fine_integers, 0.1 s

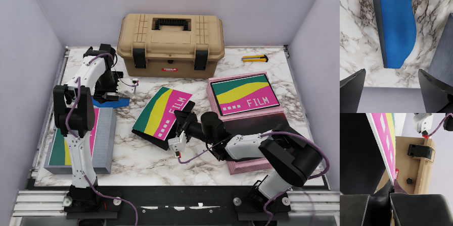R 302 0 128, 49 83 -28, 17 23 96, 2. L 438 306 72, 6 0 -100, -100 6 -6, 81. Camera -156 25 960, 49 0 -87, 0 -100 0
30203,-39,12844,6346,22113,16629,170,43796,30587,7214,-21267,22526,-731,8100

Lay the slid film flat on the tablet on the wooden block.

30032,-169,11240,6073,22268,16522,0,43708,29915,5157,-21101,22659,-791,8220
